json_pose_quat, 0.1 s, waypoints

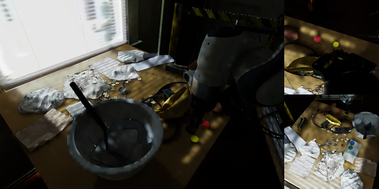R 390 61 64, 0 0 -100, 17 98 0, 29. Camera 466 484 534, 20 -74 -64, -96 -28 2
{"arm": {"position": [0.390, 0.061, 0.064], "rotation": [0.001, 0.088, 0.996, 0.002], "gripper": 0.029}}

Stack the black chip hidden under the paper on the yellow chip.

{"arm": {"position": [0.374, 0.062, 0.049], "rotation": [0.000, 0.092, 0.996, 0.000], "gripper": 0.000}}
